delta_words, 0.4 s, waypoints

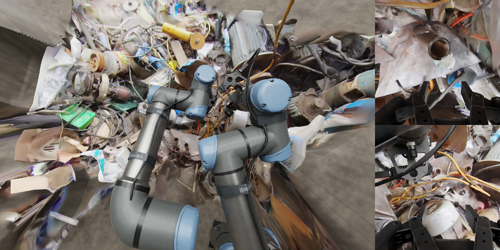R 185 618 234, 1 95 32, 70 -23 67, 61. L 16 829 301, -15 99 0, -61 -9 -79, 52. Camera 1009, -1 98 22, 100 1 0

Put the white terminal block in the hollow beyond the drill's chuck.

R right 0 open 1 L left 51 up 85 near 17 tipaway 2 ccw 5 close 1
